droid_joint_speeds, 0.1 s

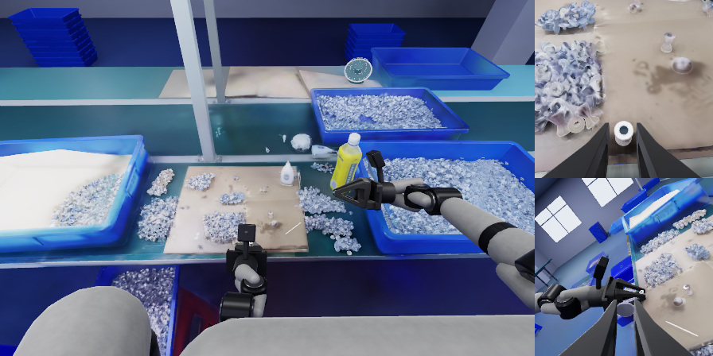R joints -21 33 -24 -62 44 9 -90, 515 -131 182, 0 100 0, 82 0 -57, 13. L joints 40 5 -11 -114 -12 15 1, 458 99 27, 88 -7 -47, -7 -100 0, 21. Torso joints 707. Base. Camera 65 60 691, 70 -1 -71, -1 -100 1

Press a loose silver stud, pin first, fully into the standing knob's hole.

[0.00, 0.00, 0.00, 0.00, 0.00, 0.00, 0.00, 1.00, -0.01, 0.00, 0.01, 0.01, 0.00, -0.01, 0.00, 0.76, 0.000, 0.000, 0.000, 0.00]
